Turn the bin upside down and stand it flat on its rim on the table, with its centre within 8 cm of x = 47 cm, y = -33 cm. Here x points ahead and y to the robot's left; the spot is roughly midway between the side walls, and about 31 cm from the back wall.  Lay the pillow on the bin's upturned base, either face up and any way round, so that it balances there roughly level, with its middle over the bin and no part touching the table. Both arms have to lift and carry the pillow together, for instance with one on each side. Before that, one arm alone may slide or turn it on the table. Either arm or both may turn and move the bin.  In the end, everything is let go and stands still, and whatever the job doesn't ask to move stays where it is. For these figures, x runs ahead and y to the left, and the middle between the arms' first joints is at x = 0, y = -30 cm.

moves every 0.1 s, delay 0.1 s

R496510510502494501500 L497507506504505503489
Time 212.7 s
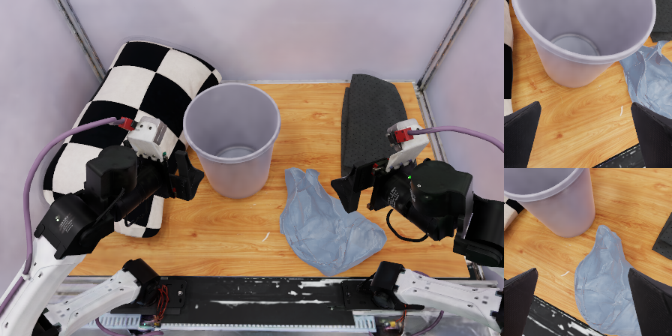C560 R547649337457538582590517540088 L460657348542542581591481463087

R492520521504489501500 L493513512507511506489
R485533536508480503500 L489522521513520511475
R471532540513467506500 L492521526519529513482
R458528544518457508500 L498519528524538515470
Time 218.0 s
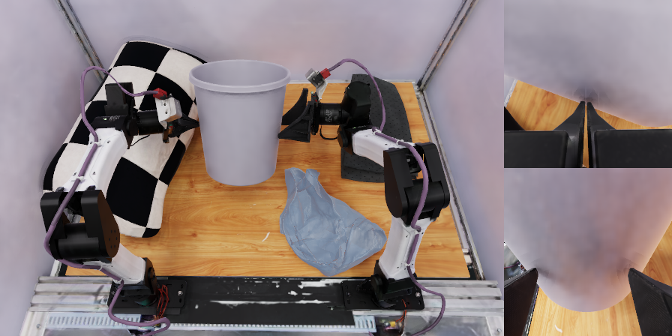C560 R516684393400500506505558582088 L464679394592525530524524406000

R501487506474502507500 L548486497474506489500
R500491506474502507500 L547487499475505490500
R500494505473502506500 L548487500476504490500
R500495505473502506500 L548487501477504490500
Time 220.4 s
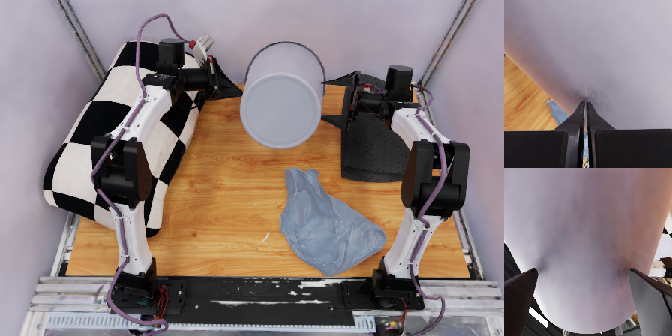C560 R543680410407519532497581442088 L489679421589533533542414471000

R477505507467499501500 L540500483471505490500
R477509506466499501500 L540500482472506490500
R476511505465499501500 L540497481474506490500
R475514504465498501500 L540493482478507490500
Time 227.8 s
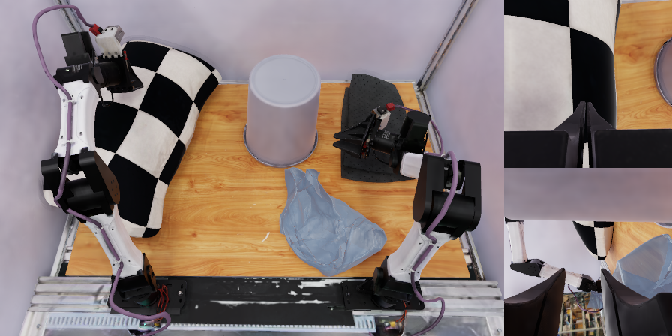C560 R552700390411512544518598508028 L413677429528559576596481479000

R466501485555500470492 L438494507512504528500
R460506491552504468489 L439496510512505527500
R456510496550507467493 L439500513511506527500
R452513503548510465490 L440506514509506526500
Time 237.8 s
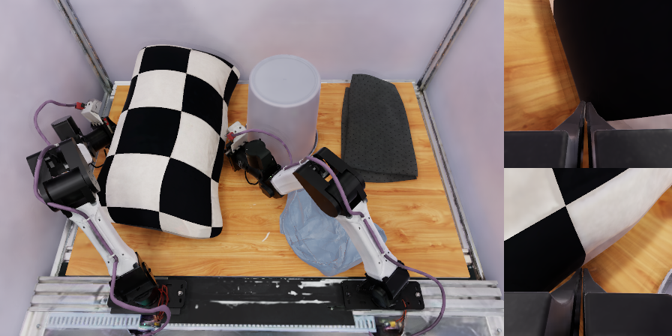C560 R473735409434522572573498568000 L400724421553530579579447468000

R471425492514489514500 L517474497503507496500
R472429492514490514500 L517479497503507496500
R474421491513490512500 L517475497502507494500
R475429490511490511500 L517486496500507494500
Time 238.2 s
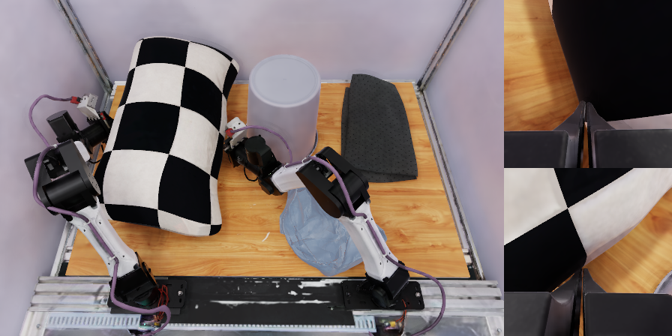C560 R473729410434519572573497568000 L400716421553528580579449466000

R475433489510490511500 L517491496499507494500
R476420489510490510500 L517479496499507493500
R475426489510490510500 L517483495499507494500
R475431488510490511500 L517487495499507494500
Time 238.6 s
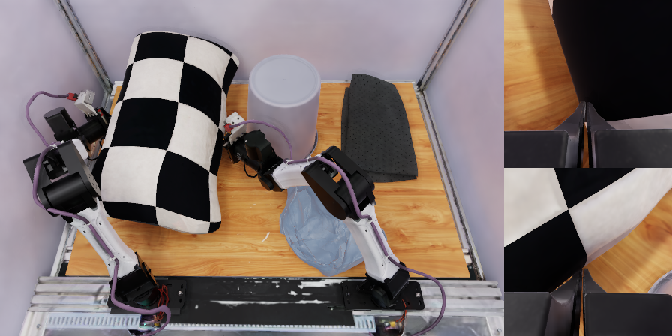C560 R473723410434522572573495568000 L400712422554526580577447465000

R475420488510490510500 L517476495500507494500
R475429487509490510500 L517484494499507494500
R475434487509490511500 L516489494498507495500
R476422486509489510500 L519478494499508494500
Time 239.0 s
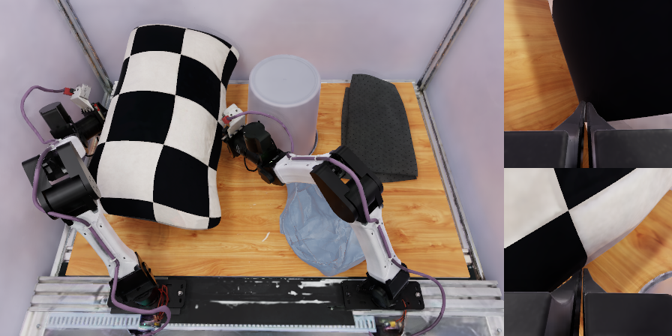C560 R474716410435523572573493568000 L400706422554524581577446465000

R474430486509489511500 L519484494498508494500
R476416485508489509500 L522472493498508493500
R475424485509489510500 L522477493499508494500
R475433485509489511500 L521484493499508494500
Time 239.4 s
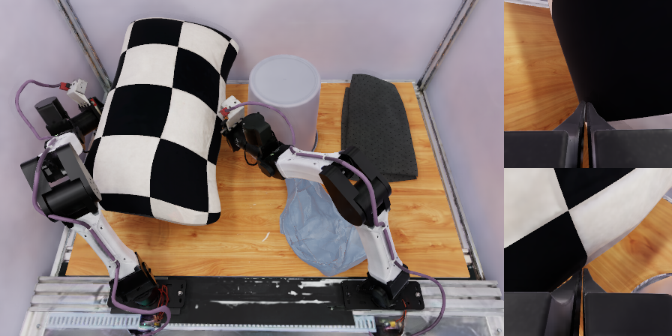C560 R475707411436526572573491568000 L401700422554523581575444465000

R476427484509489511500 L525476493499509494500
R477420483507488509500 L528467494498509493500
R476424483507488509500 L527470494498509493500
R475432483508488510500 L526474494499509495500
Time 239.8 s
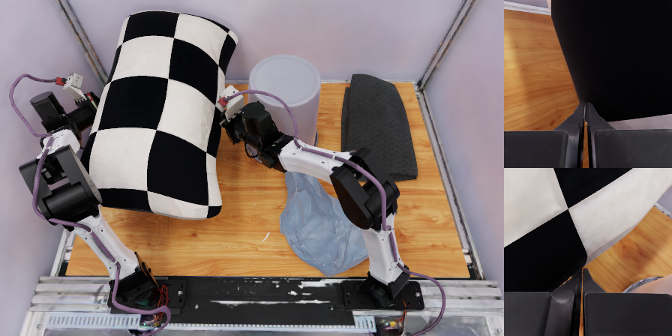C560 R475699411436527572572489568000 L401695421555523580574443466000

R478431481508488510500 L532467494500510495500
R480432480505487508500 L536460495499511495500
R485426480504487507500 L543447495499511495500
R489419479504486507500 L550435494501511495500
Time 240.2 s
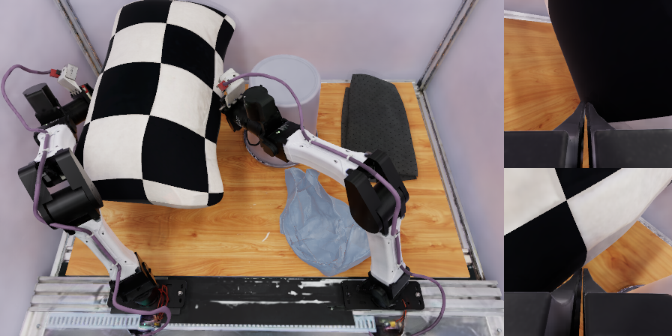C560 R478682412437525573573487567000 L403685421556522580572440465000

R496421478503486506500 L556430493502511496500
R498432476501485505500 L558432493501509496500
R503451476498483503500 L562437494500508497500
R505472477495482501500 L564441495500507499500
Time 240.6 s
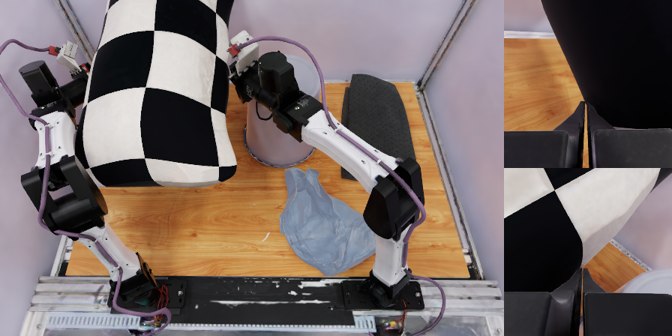C560 R486655414439515578576484563000 L413668421560519577569440461000

R504496478492480499500 L561447496501505500500
R502515480489480498500 L556450498503503501500
R495530481487479496500 L547454498505501502500
R495539483486479496500 L545455500507500503500
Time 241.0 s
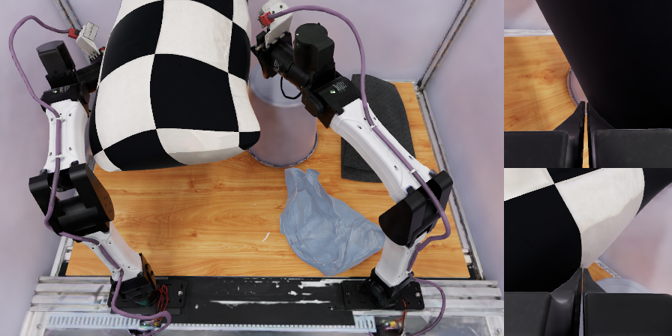C560 R500635413439506579578483561000 L429659420565522573566435461000

R498542484486479496500 L546455501509499504500
R498544485485480496500 L546455503510499504500
R502549487485480497500 L550457504511499505500
R503554488485480497500 L550458505512499505500
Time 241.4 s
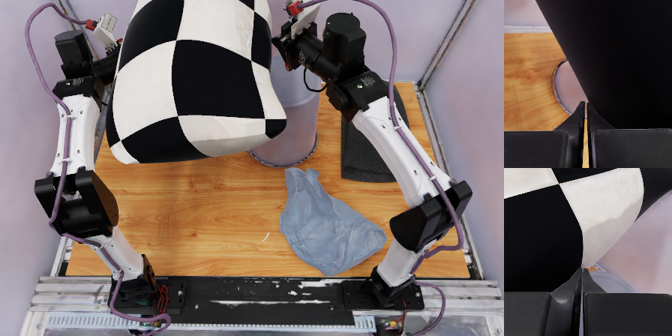C560 R514628412439503579577482561000 L443653419566525571566435462000

R500559490484479498500 L545460506513498505500
R501560491484479499500 L546460507513498505500
R501559492485479499500 L547459508514497504500
R500559492485479500500 L546459509515497504500
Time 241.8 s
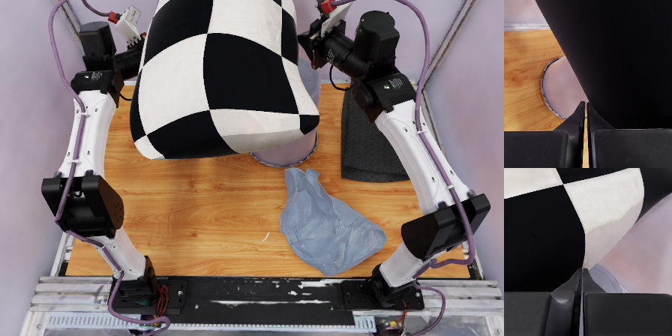C560 R525628412439503579577482561000 L454651419565529570568437462000

R502562494484479501500 L548463511515497504500
R503564494484479501500 L548465512515497503500
R503565495484479502500 L548467514514498503500
R504569496483480503500 L550473517514498503500
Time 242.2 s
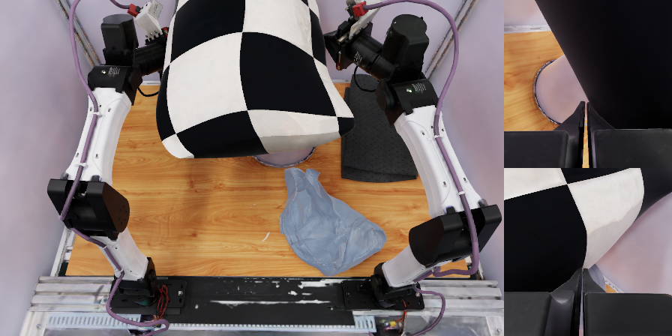C560 R538629412438500578577481561000 L466648418562532571572442463000

R505573496483481504500 L551480519514499502500
R504573496482481505500 L550485521514499502500
R499577495483482506500 L545495522514499501500
R494577493484482506500 L540500523515499500500
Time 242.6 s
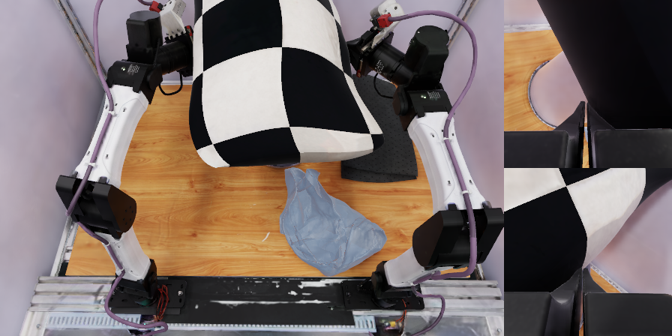C560 R551638414437501578576483562000 L478649418559536572577447464000

R486577492484483506500 L530506523515499499500
R481574489483483505500 L524512523514500498500
R477567488483484505500 L515511522512499499500
R476563488482485505500 L508506521512498499500
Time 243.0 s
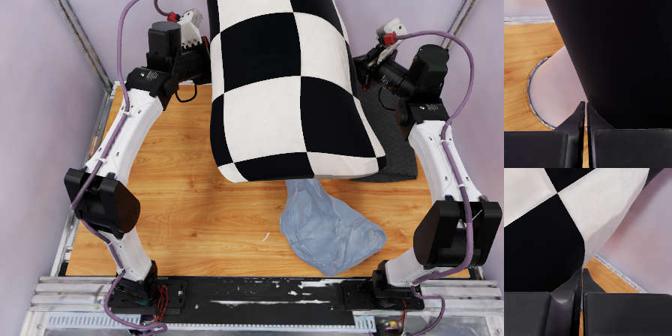C560 R556650416438503578577486562000 L482658419557539572578448466000

R479559489482486505500 L501499523513495500500
R483557491482488505500 L494497526514493501500
R489552492483490505500 L486488529515490502500
R496551494483492504500 L478483531515488503500
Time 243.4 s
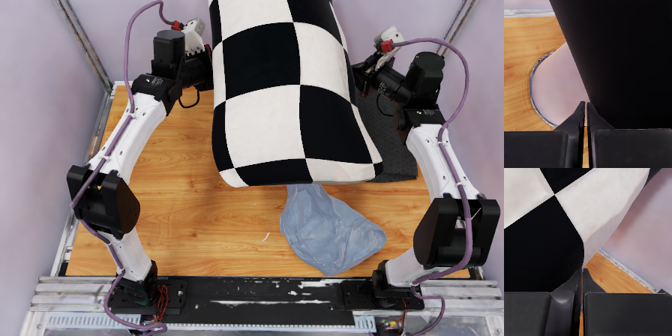C560 R556655415438504578577488562000 L482663419557540572579448467000

R508551492483492504500 L466483532515488503500
R519550491483492504500 L455484532514489502500
R525543484483494504514 L445478525514490502514
R529536480483497504509 L439474516512491503509
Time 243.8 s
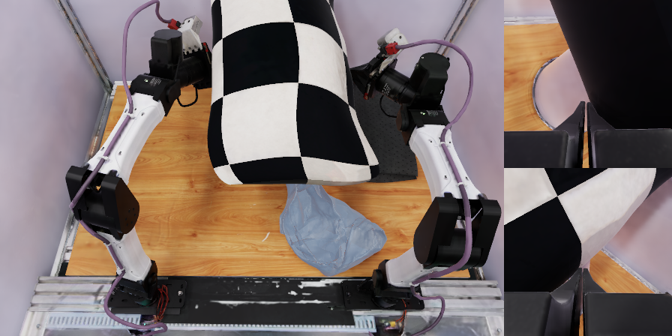C560 R557655413432504573572488568000 L480661421556537574579448466000

R526536485482501503508 L446480514510491504508
R526529484482503503521 L449480511508491506521
R530527487480505503522 L452481510505491506522
R534522492479506503539 L452478511504491507539
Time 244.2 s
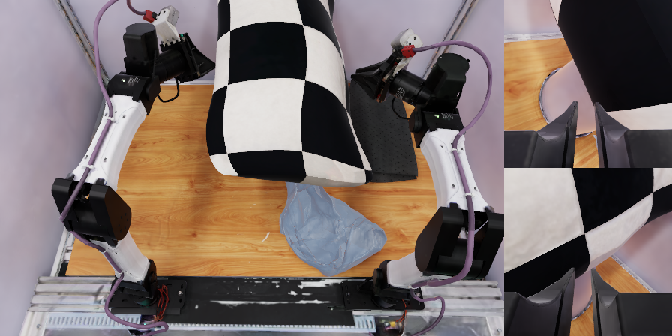C560 R559650406427502568567487573022 L471652419557531576577448463022

R535514494480507503524 L450471512505490507524
R529516497481507503538 L454473513505490507538
R526523499480507504522 L460481514503491507523
R523533503479507504527 L464494517501491507528
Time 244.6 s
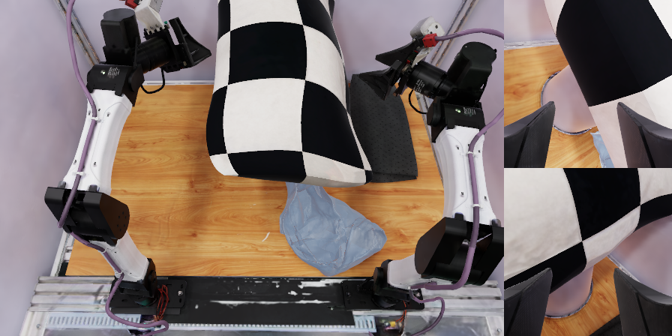C560 R564639402427502568567486573066 L465639416557528577577449461067

R523538507479507504513 L466504521500490507513
R522543510479508504509 L468516526499490507509
R522545512480508504500 L469522529498489508500
R522547514480508504500 L469521531499489508500
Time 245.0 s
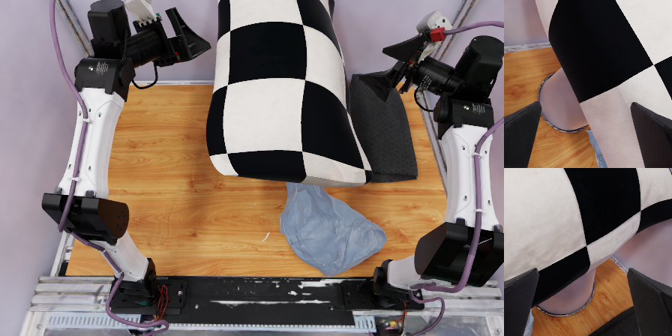C560 R564636399426503567567487573086 L465634413559528576576448460087

R523547514481508504500 L468517531501489507500
R523546514481508504500 L468515530502489507500
R523547515481509504500 L468514529502489507500
R519545514482508504500 L472513527502490507500
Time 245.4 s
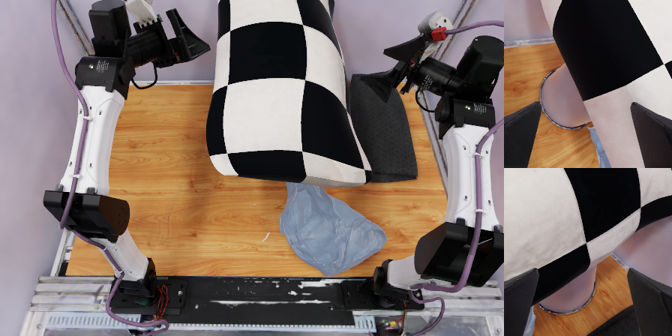C560 R567638400427505569568489572086 L462637416556530577578449463087

R512540511484505503500 L481508520503492505500
R506530505488503502500 L490501511503494503500
R503517501493502501500 L495495504504496502500
R501506498 L497495502503498501500
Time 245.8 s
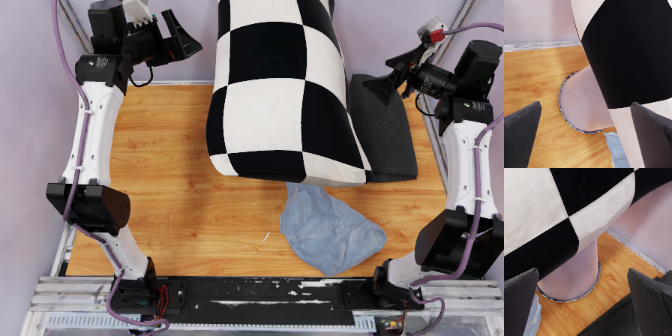C560 R569647403430512571571500570086 L457640421550532580582453468087

R499499498 L499496500
R499496498 L501497498
R499495498 L501498497
R499495498 L502498497
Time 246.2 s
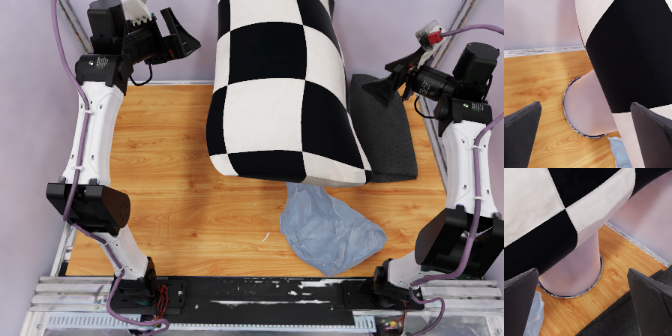C560 R570649403431514571572502569086 L456639421548531582583455468087

R499495498 L502498497
R499495498 L501499497
R499495499 L501499497
R499496499 L501499497
R500497500 L501499497
R500498500 L501500498
L501502499
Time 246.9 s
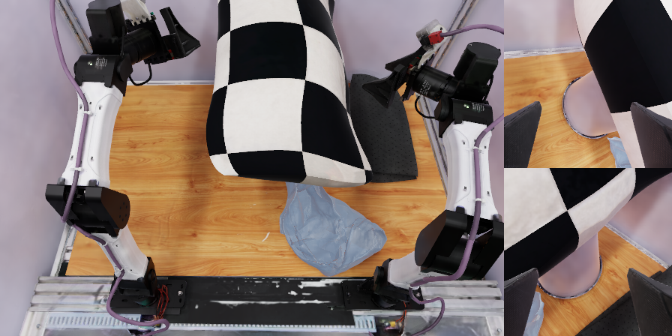C560 R570648403431513571572501569086 L456638421548530582583455468087

L501503500
L501503500
L501502500
L501502500
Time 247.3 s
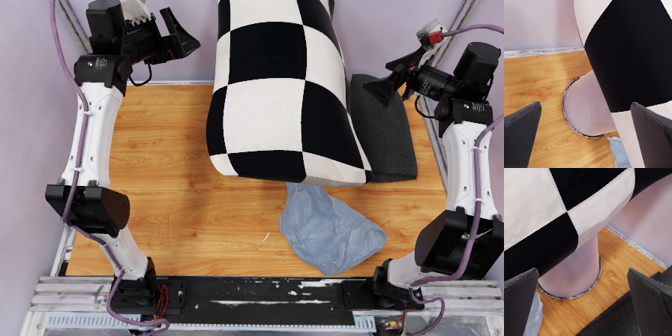C560 R570648403431513571572501569086 L456638421548530582583455468087

hold
hold
hold
hold
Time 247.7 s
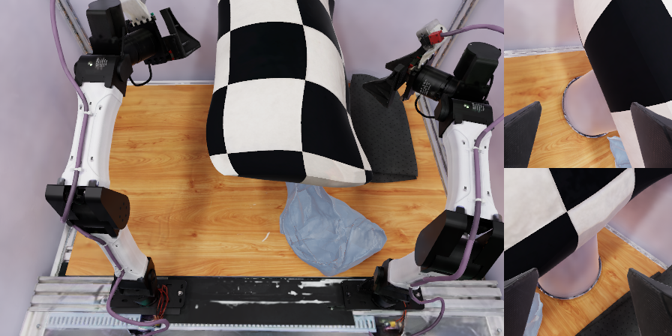C560 R570648403431513571572501569086 L456639421549531582583455467087

hold
hold
hold
hold
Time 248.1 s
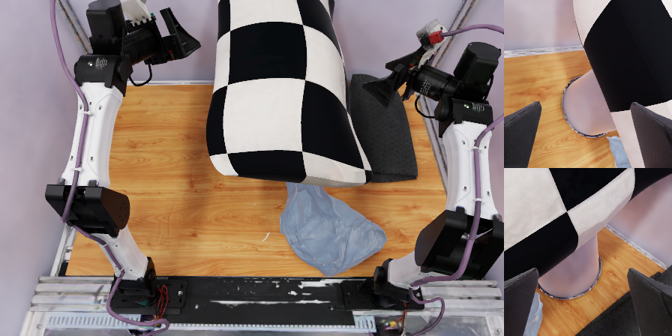C560 R570648403431513571572501569086 L457639421549531582583455467087

hold
hold
hold
hold
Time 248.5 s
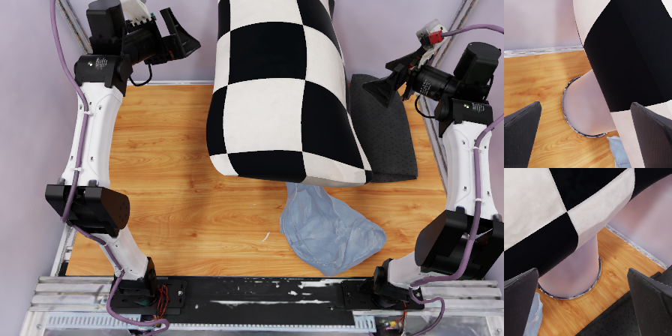C560 R570648403431513571572501569086 L457639421549531582583455467087

done
